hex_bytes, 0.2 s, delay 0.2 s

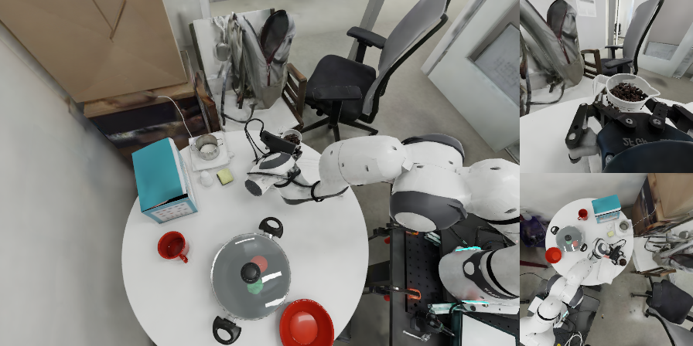R 133 849 587, 45 37 81, 88 -1 -48, 88. Camera 903, 1 89 46, 100 -1 0

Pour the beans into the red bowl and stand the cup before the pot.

80280D81B800800800002
